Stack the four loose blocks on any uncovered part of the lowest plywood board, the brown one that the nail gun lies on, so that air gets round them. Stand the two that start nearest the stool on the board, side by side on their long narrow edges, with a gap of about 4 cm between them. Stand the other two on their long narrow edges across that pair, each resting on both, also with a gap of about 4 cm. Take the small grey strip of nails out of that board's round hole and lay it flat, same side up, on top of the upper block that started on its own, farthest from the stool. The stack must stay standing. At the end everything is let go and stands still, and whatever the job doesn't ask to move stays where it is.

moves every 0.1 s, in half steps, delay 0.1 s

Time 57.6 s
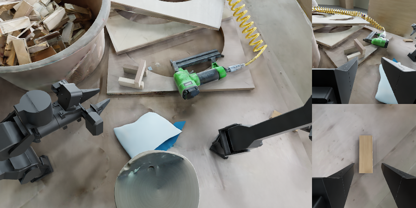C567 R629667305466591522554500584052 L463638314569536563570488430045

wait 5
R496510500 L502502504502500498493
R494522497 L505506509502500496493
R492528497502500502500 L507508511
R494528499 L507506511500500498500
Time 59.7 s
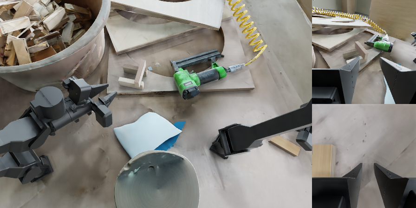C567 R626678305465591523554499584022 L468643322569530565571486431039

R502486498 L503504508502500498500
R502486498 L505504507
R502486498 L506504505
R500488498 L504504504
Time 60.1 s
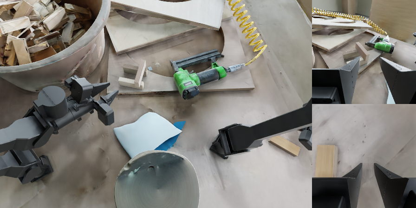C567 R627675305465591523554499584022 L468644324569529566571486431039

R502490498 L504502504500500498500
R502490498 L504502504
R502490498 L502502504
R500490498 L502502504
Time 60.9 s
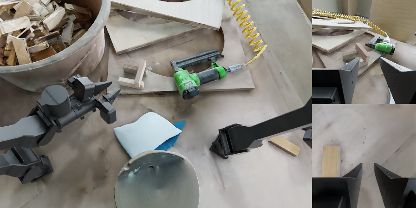C567 R627671304465591523554499584022 L469645325570527566571486431039

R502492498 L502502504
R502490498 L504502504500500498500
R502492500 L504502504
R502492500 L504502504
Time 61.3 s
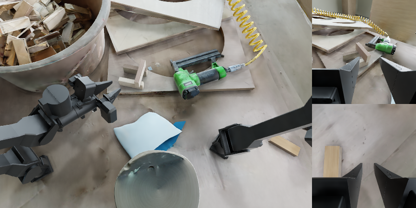C567 R627670304465591523554499584022 L470645326570527567571486431039

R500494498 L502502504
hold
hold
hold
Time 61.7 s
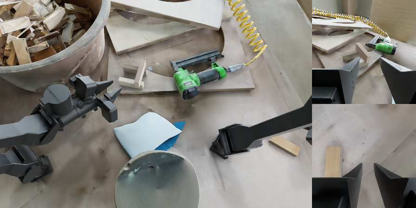C567 R627669304465591523554499584022 L470645327570527567571485431039

hold
R500500500500500500530
R500500500500500502530
R500500500500500500517
hold
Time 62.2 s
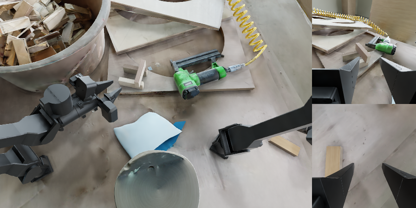C567 R627669304465591523554499584054 L470645327570527566571485431039

hold
hold
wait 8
R497498470
R483494404498500500500
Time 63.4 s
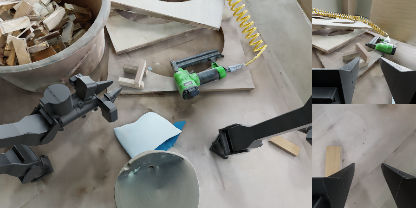C567 R627669303465591524554499584051 L470645327570527566571485431039

R463492358496498500500
R459494382
R479496448
R495498491
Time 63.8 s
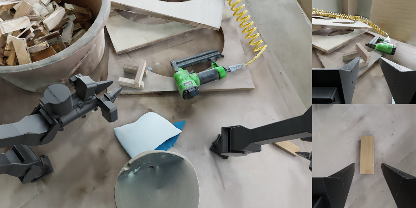C567 R622668281466591522553500585051 L470645327570527566571485431039

hold
hold
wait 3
R500510502
R498522504502502500500 L502498502
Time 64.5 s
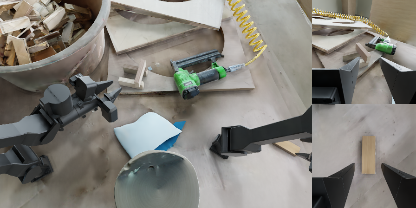C567 R622668282466591522553500585051 L470645327570527566571485431039

R498528504 L502498502498502500500
R498528504 L504496504
R498526504 L504496504498502502500
R496526504 L504496502
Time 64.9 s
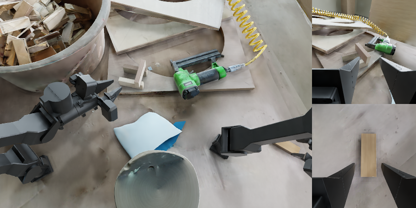C567 R621673282466591523554499584051 L471645327571527565570485431039

R496528504 L502498502498504502500
R496528502 L504496502
R498518502
R498506502500502500471 L502498500
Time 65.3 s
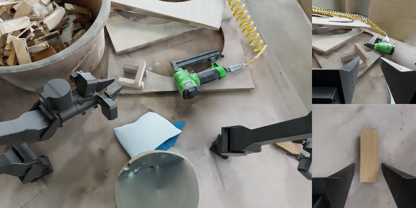C567 R621678283466591523554499584051 L471644328572529564569484429039

R498500500500502500471 L502498502500502500500
R500500500500500500485 L502498504498504502500
R500500500500500502493 L504498504
R500500500500500500492 L504496502
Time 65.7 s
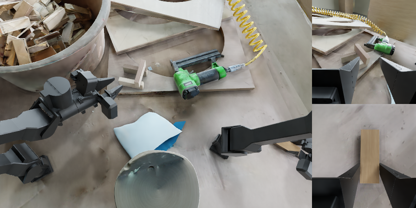C567 R621678283466591523554499584031 L471644328572530562568484429039

R500500500500500500492 L504496500500502500500
R500494500 L502496502500504502500
R502486498 L502498502
R502486498 L502500502
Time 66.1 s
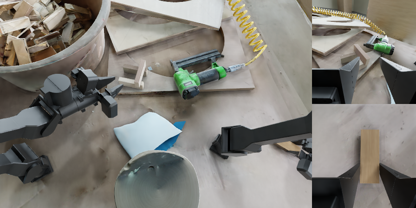C567 R620677283466591523554499584031 L472643329573530561567484428039

R502486498 L504498500498502500500
R502486498 L504496500
R502488498 L502498502
R502490498
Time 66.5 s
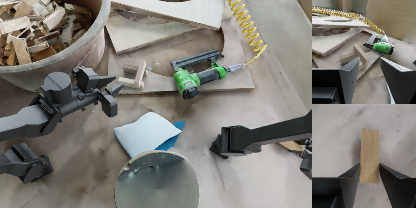C567 R621675283466591523555499584031 L472643329573531561567484427039

R502490498
R502490498 L502498500500502500500
R500490498 L502498502
R500490498 L502498502
